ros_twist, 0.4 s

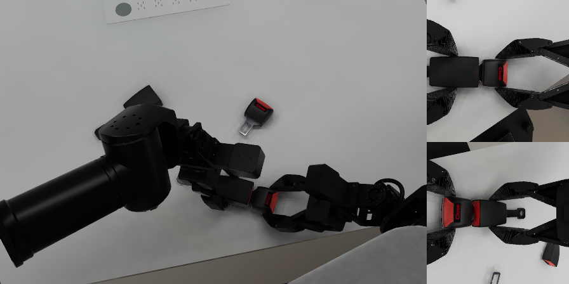R 328 -98 13, 32 61 -73, 88 -47 0, 51. L 366 -27 17, -19 -38 -91, -89 46 -1, 49. Camera 157 50 895, 34 -6 -94, -19 -98 0

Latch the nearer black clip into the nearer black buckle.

right_twist: {linear: {x: -0.008, y: -0.018, z: 0.000}, angular: {x: 0.00, y: 0.00, z: 0.00}}
right_gripper: {position: 0.009}
left_twist: {linear: {x: 0.001, y: 0.000, z: 0.000}, angular: {x: 0.00, y: 0.00, z: 0.00}}
left_gripper: {position: 0.006}
